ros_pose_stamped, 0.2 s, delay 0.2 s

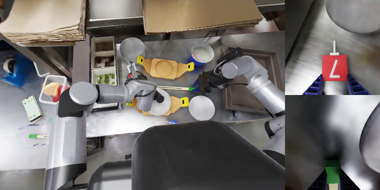R 381 -292 58, 5 24 -97, -98 17 -1, 20. L 494 51 56, 69 20 -69, 28 -96 0, 37. Camera 136 33 819, 30 -3 -95, -11 -99 0
right_pose: {position: {x: 0.3810, y: -0.2920, z: 0.0581}, orientation: {x: -0.638, y: 0.760, z: 0.078, w: 0.097}}
right_gripper: {position: 0.0196}
left_pose: {position: {x: 0.4940, y: 0.0510, z: 0.0561}, orientation: {x: -0.911, y: -0.130, z: -0.388, w: 0.057}}
left_gripper: {position: 0.0371}

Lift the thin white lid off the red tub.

right_pose: {position: {x: 0.3816, y: -0.2918, z: 0.0606}, orientation: {x: -0.639, y: 0.759, z: 0.079, w: 0.098}}
right_gripper: {position: 0.0377}
left_pose: {position: {x: 0.4940, y: 0.0510, z: 0.0563}, orientation: {x: -0.911, y: -0.131, z: -0.388, w: 0.055}}
left_gripper: {position: 0.0536}
